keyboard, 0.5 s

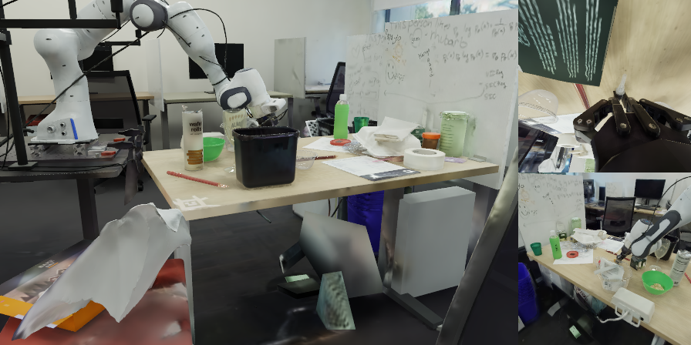R 90 361 1558, 41 91 11, -28 1 96, 14. Camera 382, 0 27 96, 100 0 0

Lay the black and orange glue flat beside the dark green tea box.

> a1 z21
